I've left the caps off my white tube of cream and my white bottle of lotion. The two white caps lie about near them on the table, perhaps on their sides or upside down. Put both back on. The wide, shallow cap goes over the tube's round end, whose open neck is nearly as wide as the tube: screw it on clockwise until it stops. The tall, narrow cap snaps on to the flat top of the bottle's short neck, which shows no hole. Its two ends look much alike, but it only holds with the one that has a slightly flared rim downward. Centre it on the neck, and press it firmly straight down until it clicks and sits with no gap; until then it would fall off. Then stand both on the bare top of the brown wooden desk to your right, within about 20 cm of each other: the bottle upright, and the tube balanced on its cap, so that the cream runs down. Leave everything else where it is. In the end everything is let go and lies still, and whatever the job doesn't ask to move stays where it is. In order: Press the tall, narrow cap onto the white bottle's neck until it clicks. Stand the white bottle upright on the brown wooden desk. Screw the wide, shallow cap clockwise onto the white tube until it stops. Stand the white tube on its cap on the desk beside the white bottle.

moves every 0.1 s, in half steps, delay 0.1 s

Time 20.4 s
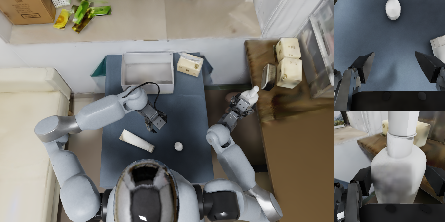C569 R610762364569526567570499428078e595757233 L496793328526595482421511440071e389722313

R634496469501524502490 L559528441522542521500e591438569
R634500466500524500490 L552526445525544522500
R630504467502522499490 L552526445525540519500
R623510467500520500490e496500483 L549526445524538518500
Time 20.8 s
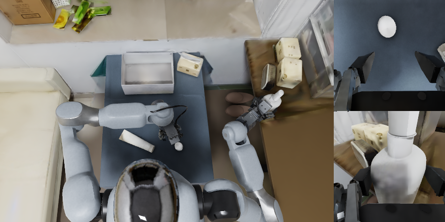C569 R635763358579527555558499418078e595757229 L508798317509600495406506467071e407714324

R591512474500514500490e490506490 L534518457515528511500e585450529
R561508480500510500490 L520512472510518508500e560448520
R526504492 L503504498508508504500
R509500499 L501504494
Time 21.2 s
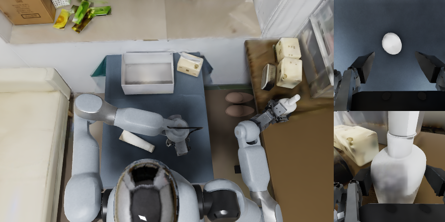C569 R646765354582527550552499415078e594757228 L512800312504600501402504479071e418709328

hold
R499496503
R499494503
R498494501
R498496501
hold
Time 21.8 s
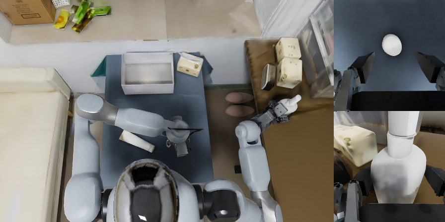C569 R646764354582527550552499415078e594757228 L512801312504600501402504479071e419709328

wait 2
R500504500
R500512500
R500514500
R499518498
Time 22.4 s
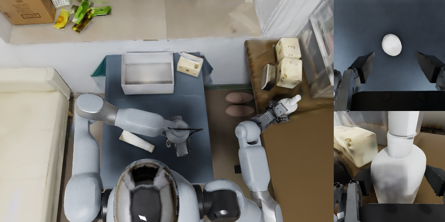C569 R646765355582527551553499415078e594757227 L512801312504600501402504479071e419709328

R499518498
R499518498
R499518498
R500518500
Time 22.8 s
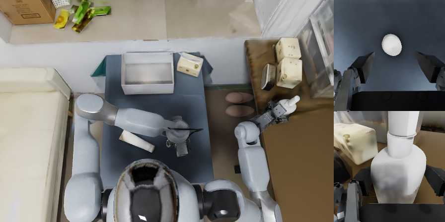C569 R646768355582527551553499415078e594757227 L512801312504600501402504479071e419709328

R499518498
R501518497
R499522498
R499524498
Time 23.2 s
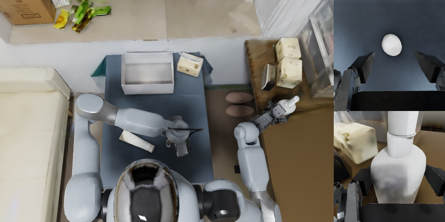C569 R646768355582525551553500415078e593757227 L512801312504600501402504479071e419709328

R498530497
R500500500500500500490
hold
hold
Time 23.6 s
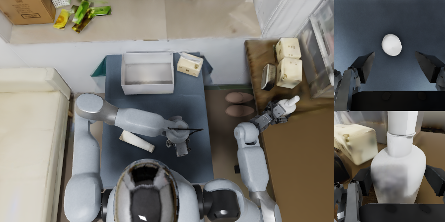C569 R646768355582525551553500415078e593757227 L512801312504600501402504479071e419709328

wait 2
L503506501
L504514499
L506530498
L508542497e517512500
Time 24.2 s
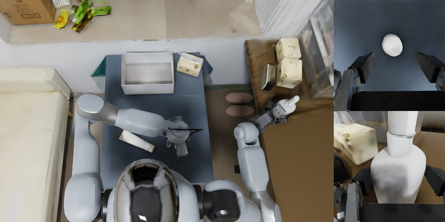C569 R646768355582525551553500415078e594757227 L513804312504600501402504479072e420710328

L506544498e516514499
L504542499
L503532501
L502522499
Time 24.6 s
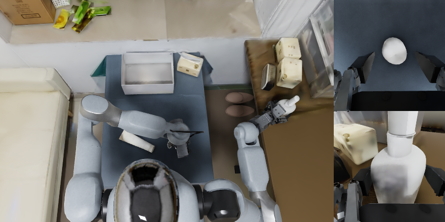C569 R646768355582525551553500415078e594757227 L513812312504600501402504479072e422713327

R502502499500500500521 L503510501500500500460
R502502499500500500521 L502504499500500500460
R500502500500500500519 L502502499500500500460
R499502503500500500507 L502502499500500500460
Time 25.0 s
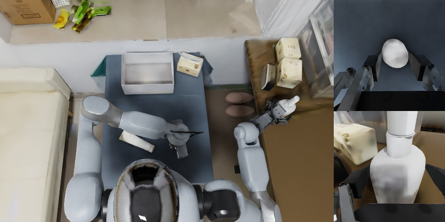C569 R647768355582525551553500415098e594757227 L514812312504600501402504479047e422714327

L502502499500500500460
L502502499500500500460
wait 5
R490496492 L500486500
R478492486 L500474500
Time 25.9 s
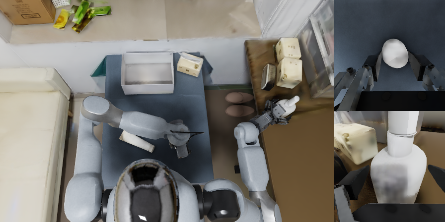C569 R646768354583525551552500415098e593757226 L514811311504600501402504479047e419713327

R451484471 L487454506490486492490
R430476458 L471442510479470487490
R403486464492484503500 L457452519473458482490
R388498475483470504500 L457464515468454478490
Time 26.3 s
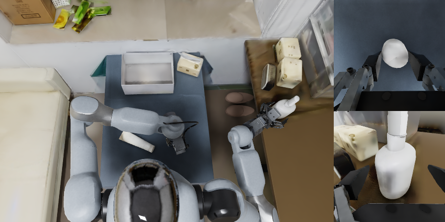C569 R633765348581526553555498417098e592756220 L509802313513599489409508460047e407714323

R380518490475456505495e512460439 L450474515468450478490
R380530505467446505495e534440450 L452472515470448477490
R380536505463444506492 L450470515470448477490
R379534503462444504494 L450470515470448477490
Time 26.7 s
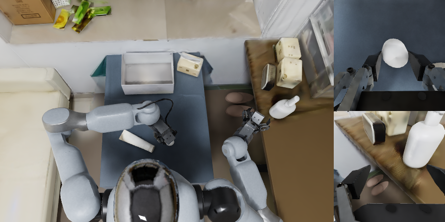C569 R605773348553547571584484449092e600743213 L497796318538589475435506424047e381720308

R375534498463446503493e577410520 L448468516471448476490
R374532496463448503495e584404545 L448470516471448476490
R372532493464448500493 L446470517473448478490
R371532489467450501495 L446470517473446478490
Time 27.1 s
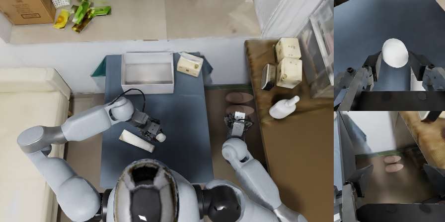C569 R583779347528565571596477483085e612729221 L487790322559577476465498406047e365723291

R368532484467452501493e562418605 L446468517473446478490
R368526484468452500500e564394640 L445468516474448479490
R373524480470454499500 L442468515474446479490
R374526475472456498500 L441468516475446478490
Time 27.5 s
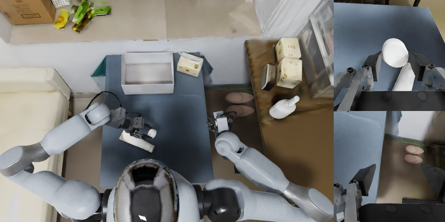C569 R556785344505581559596479521078e621716242 L475784327578562490503480402047e352720270

R369526468472456498500 L440468514475448478490
R358528459469450494500e485424687 L441466516474448479490
R341532448464444490500e462408722 L438468516474446479490
R326534440462438487500e435400750 L440468514475446478490
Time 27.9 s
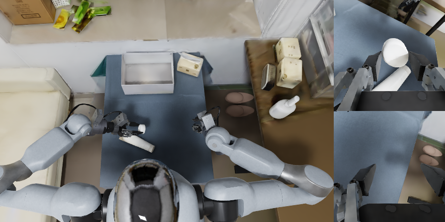C569 R536789341491586549591487540078e620710264 L461777331587548513536459416047e346710251

R322534435463432482500e406394770 L439468513474448479490
R330532432466430475500e375384774 L437468511474448479490
R347532435471436471500e350390755 L436468512475446481490
R370528448479446473500e336410706 L436470510474446479490
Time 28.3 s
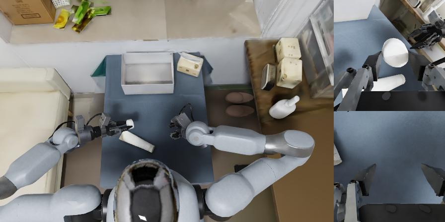C569 R499794327482596523567495574078e601703301 L444770335581539543557435450047e344695236

R388522467490462485500 L441468509475450478490
R385520462488472493500 L441472509476452480490
R381518457488476493500e355480579 L458478507484466487490e510442479
R384518461491478494500e351474565 L477484501490480492490e509458492
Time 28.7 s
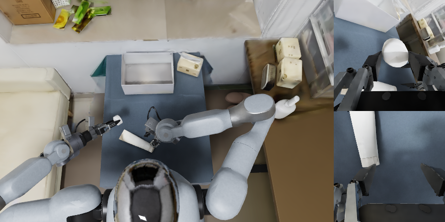C569 R475798318485598511549498587078e573695325 L433766337570537561559422479047e346684228

R418514476495484496500 L492492498495492496490
R449510486496490498500 L499496498
R478504493e461474510
R488500493e477474506
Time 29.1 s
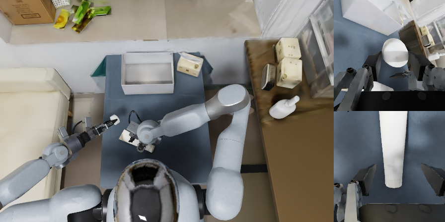C569 R465800316485599508544500590078e558693331 L432765337569537562559422481047e346681228

hold
hold
hold
R499508498
R500514500
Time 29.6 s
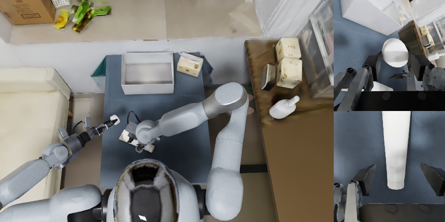C569 R465800316486599508544499590078e556690332 L432765337569537562559422481047e346681228

R497530499e472482505
R493542497e461480507
R498546504
R498548504
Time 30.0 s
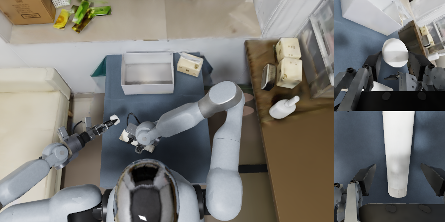C569 R464807316486599508544499590078e551689332 L432765337569537562559422481047e346681228

R496538498
R498524497e478494503
R498510497500502500460e479484502
R501504502502500499460
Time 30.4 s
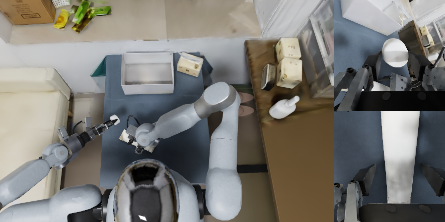C569 R464812316486599508544499590068e548691333 L432765337569537562559422481047e346681228

R500502500500500500460
R500500500498500501460
R499500498500500500460
R499500498500500500461
